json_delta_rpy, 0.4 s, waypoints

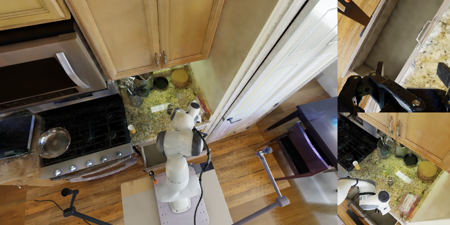R 421 -197 83, -15 17 -97, 86 52 -4, 88. Camera 4 59 1400, 42 -11 -90, -25 -97 0

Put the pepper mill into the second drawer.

{"arm": {"position": {"x": 149.1, "y": 65.8, "z": 64.8}, "rotation": {"roll": -11.0, "pitch": -9.9, "yaw": 30.1}, "grip": 1.00}}
